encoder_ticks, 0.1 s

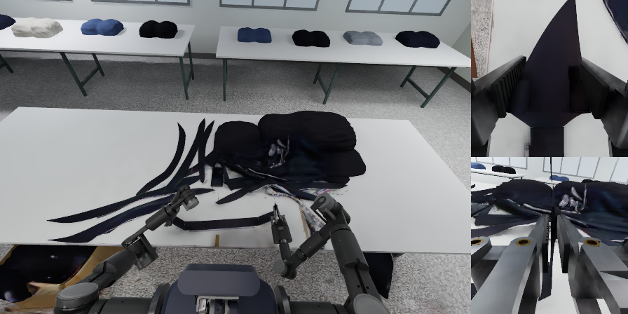R joints -18 83 -47 -111 -16 110 125, 532 -268 142, 99 6 -13, 7 -99 12, 8. L joints -125 -90 142 -93 -15 134 -144, 475 337 79, -3 41 -91, 100 8 0, 48. Camera -53 -17 1211, 67 -1 -74, 1 -100 3
1848,2990,1511,790,1870,3305,3466,8,620,1030,3661,991,1880,3575,405,48

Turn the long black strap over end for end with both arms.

1839,2967,1498,786,1843,3297,3510,2,622,1029,3663,992,1881,3577,403,43
